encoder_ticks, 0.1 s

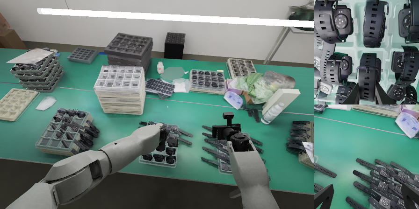R joints 6 -8 -1 98 -1 -41 1, 589 -290 265, 77 -7 -63, 1 -99 12, 90. L joints 40 20 -78 -60 -21 30 50, 563 42 86, 11 -3 -99, -98 17 -11, 19. Torso joints -37. Base. Camera 158 59 994, 63 0 -78, 0 -100 0
2121,1958,2036,3164,2040,1579,2056,90,2501,2276,1162,1364,1806,2395,2619,19,-37,0,0,2048

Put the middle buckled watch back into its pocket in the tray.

2121,1958,2036,3164,2040,1579,2056,89,2498,2271,1160,1374,1806,2390,2615,7,-37,0,0,2048
